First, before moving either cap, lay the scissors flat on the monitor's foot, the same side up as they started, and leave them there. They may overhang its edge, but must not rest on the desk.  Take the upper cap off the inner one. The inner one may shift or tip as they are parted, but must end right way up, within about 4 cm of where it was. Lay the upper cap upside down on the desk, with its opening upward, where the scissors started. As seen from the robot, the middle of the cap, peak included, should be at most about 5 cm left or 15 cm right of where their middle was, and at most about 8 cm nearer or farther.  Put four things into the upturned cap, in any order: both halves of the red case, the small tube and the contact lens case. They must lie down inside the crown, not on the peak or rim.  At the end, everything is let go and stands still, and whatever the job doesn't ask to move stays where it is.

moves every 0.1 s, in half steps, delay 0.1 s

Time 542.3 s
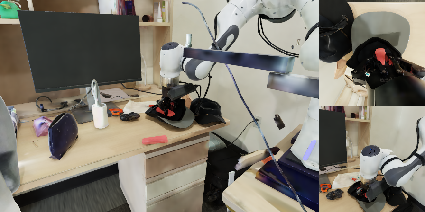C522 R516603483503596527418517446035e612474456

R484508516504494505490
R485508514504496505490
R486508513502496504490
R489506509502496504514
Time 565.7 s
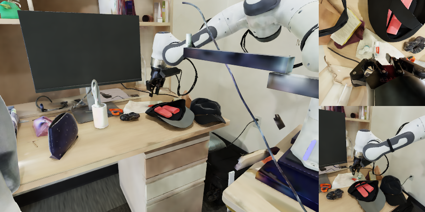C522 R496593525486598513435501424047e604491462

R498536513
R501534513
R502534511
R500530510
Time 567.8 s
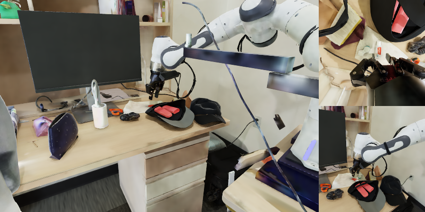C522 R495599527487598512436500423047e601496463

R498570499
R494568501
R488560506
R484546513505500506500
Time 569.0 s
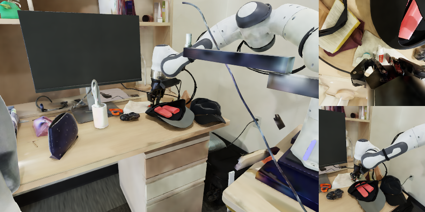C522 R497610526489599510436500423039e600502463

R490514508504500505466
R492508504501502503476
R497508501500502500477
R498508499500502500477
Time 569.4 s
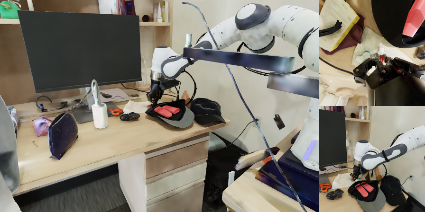C522 R495611527487598512436501423023e599503463

R499506497
R502506497
R502506497
R502506497
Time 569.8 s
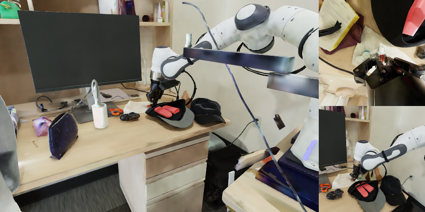C522 R495611527487598512436501423023e599503463

R502500497
R502492497
R505474493
R507456490
R512428479498504499490
R519400469
R531384458498506499490
R546378447498506496490e551368479
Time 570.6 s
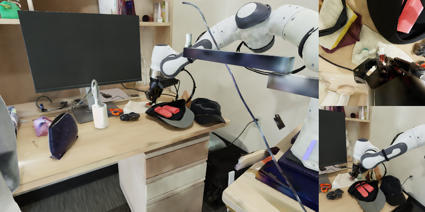C522 R493606527485598513434500425023e600501463

R554396447497506493490e548376477
R555414448497504493490
R548440458497502493490
R544458465497502493490
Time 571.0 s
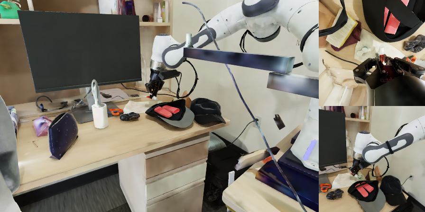C522 R495595523485598513432500427023e603491462

R537470472
R532472476
R529472479
R528470481
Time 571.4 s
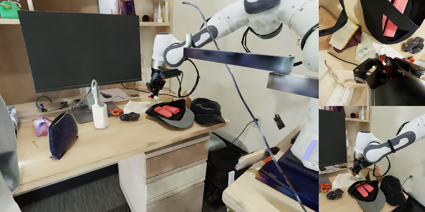C522 R497594522486598513431500427023e604488461

R524470483
R520474482
R510484482
R503492485
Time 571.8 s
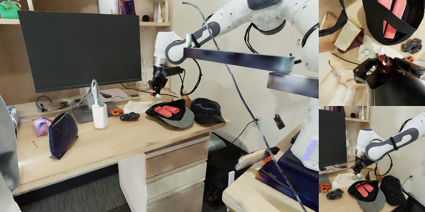C522 R500591521487598513431500428023e606485460

R500500490
R498504496
R496504502
R497504505
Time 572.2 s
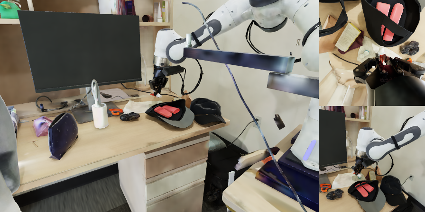C522 R501590519488598513432501427023e607482459

R495502504
R495502504
R493502503
R495504504
R495504504
R495504504
R495504504
R495502504
R497502505
R498502503
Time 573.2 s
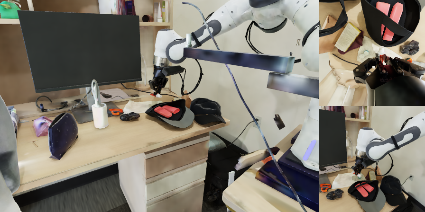C522 R500590519488598512431500427023e607483460

hold
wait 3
R509494494502502497490
R519488486502506494490
R540480467502514490490
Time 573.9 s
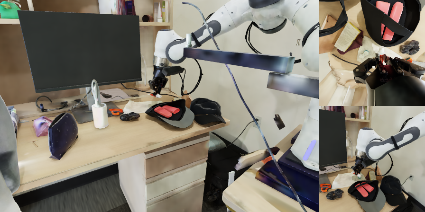C522 R500591519488599512431500428023e607483460

R560470449504520483490
R561468450506518485490
R574464439507518483490
R584466432507520483490
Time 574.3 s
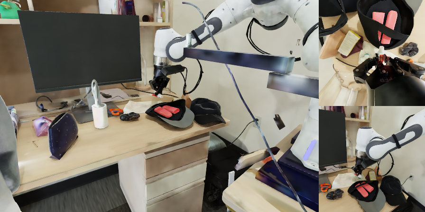C522 R503589514493599512427503432023e607479458

R595470422505522482490
R583476436505518486490
R584480432504516488490
R586484426502514490490
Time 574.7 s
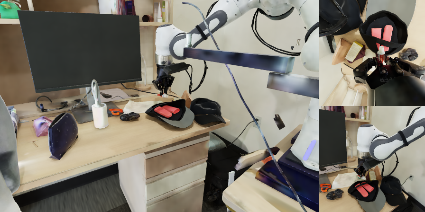C522 R510586506501599514422509438023e609471453

R589486413502516490490e523412431
R576488426503512492490e517422437
R576492426505512493490
R577498427505512496490
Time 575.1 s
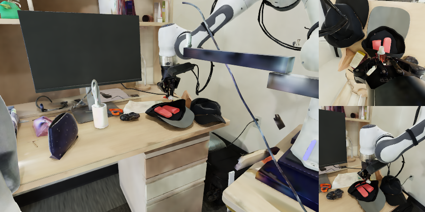C522 R518586496507599513420514441023e611464449

R578504430504512498490
R577522439503512499490
R573536448504510501490
R555544477503508502490
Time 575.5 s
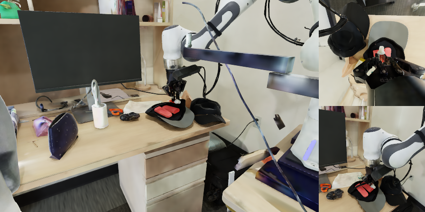C522 R526589487511599513419517444023e612459444

R539548503505506503490
R518536527505504503490
R500526534502504504490
R486520534
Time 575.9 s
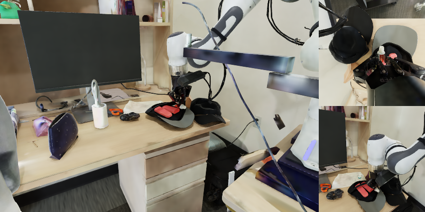C522 R532595487513598514418518446023e613460445

R481512528
R482510526498500503490
R487508523
R490508522e484512506
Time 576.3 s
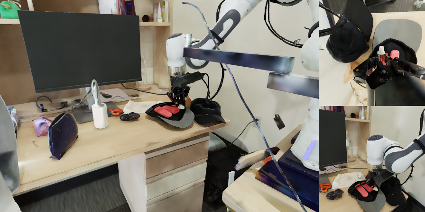C522 R530596491512598513417517447023e612462447

R492508521497500498490e482512505
R494506515
R494504513
R495504511495502497490
